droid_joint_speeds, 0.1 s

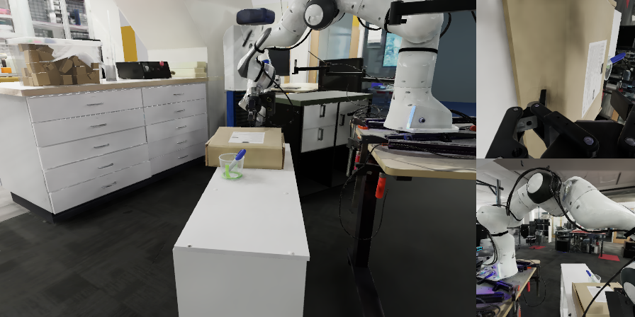R joints -20 63 -16 -77 55 94 -62, 572 -152 113, -5 79 -61, -3 61 79, 87. Camera 366 1119 388, 19 -93 -31, -98 -20 0

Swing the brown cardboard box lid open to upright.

[0.04, -0.15, -0.01, -0.13, -0.01, 0.00, 0.03, 0.00]
